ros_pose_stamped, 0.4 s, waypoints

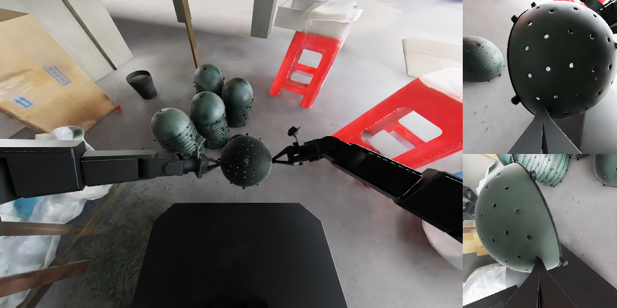R 444 -144 330, -1 86 -51, 22 -50 -84, 0. L 438 76 310, 24 -84 -49, -71 -50 51, 0. Base. Camera 218 22 771, 50 0 -87, 0 -100 0
right_pose: {position: {x: 0.4444, y: -0.1443, z: 0.3298}, orientation: {x: -0.865, y: -0.099, z: -0.053, w: 0.490}}
right_gripper: {position: 0.0000}
left_pose: {position: {x: 0.4379, y: 0.0755, z: 0.3100}, orientation: {x: 0.815, y: -0.286, z: 0.290, w: 0.413}}
left_gripper: {position: 0.0000}
base: {forward: 0.0000, left: 0.0000, turn_left: 0.000}

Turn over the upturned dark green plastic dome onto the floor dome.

right_pose: {position: {x: 0.4224, y: -0.1228, z: 0.3368}, orientation: {x: -0.882, y: -0.012, z: 0.042, w: 0.470}}
left_pose: {position: {x: 0.4205, y: 0.0523, z: 0.3259}, orientation: {x: 0.849, y: -0.203, z: 0.210, w: 0.441}}
